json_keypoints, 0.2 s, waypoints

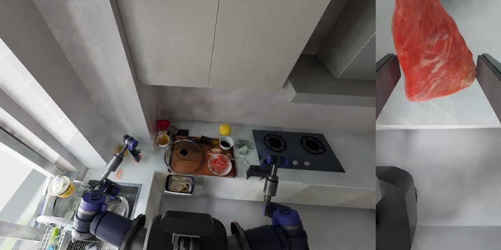R 416 -480 126, 0 0 -100, 0 -100 0, 90. L 535 480 66, 0 0 -100, -69 -72 0, 56. Camera -87 -4 1311, 64 4 -77, 7 -100 1
{"right": {"points": [415.6, -479.6, 246.2, 416.2, -424.9, 126.2, 415.7, -534.5, 126.3]}, "left": {"points": [535.1, 479.7, 186.3, 508.4, 452.4, 66.3, 561.0, 506.9, 66.2]}}

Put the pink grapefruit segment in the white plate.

{"right": {"points": [417.6, -480.3, 247.2, 418.3, -425.6, 127.2, 417.9, -535.2, 127.2]}, "left": {"points": [534.2, 480.7, 201.1, 508.8, 452.7, 81.2, 560.3, 506.7, 80.9]}}
